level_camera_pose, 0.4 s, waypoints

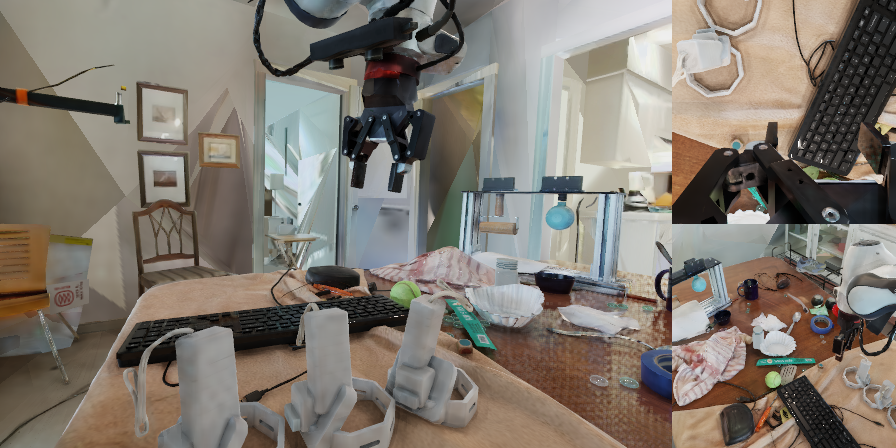R 55 -21 474, -11 99 2, -67 -9 73, 65. Camera 228, 0 7 100, 100 -3 0
R514495368489599502433491573065

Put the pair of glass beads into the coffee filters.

R533503366493600501436494577064
